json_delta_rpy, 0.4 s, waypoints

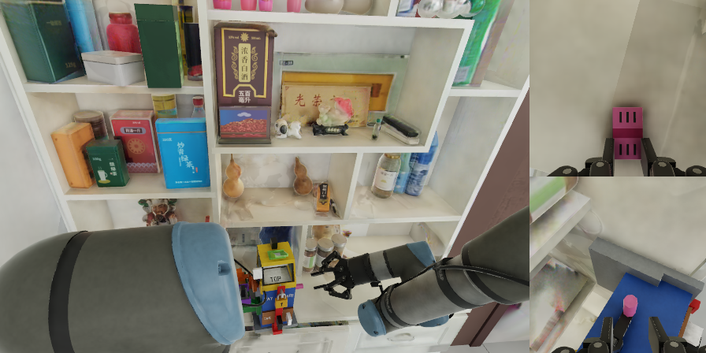R 475 -122 124, 25 78 -58, -86 -9 -50, 34. L 478 229 22, 20 6 -98, 27 -96 -1, 25. Camera -95 108 817, 86 -9 -50, -8 -100 3

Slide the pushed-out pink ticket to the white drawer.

{"right": {"position": {"x": 0.1, "y": -0.1, "z": 0.0}, "rotation": {"roll": 0.1, "pitch": 0.0, "yaw": 0.1}, "grip": 0.39}, "left": {"position": {"x": -1.1, "y": -0.5, "z": -5.8}, "rotation": {"roll": -0.4, "pitch": 0.3, "yaw": 0.3}, "grip": 0.00}}
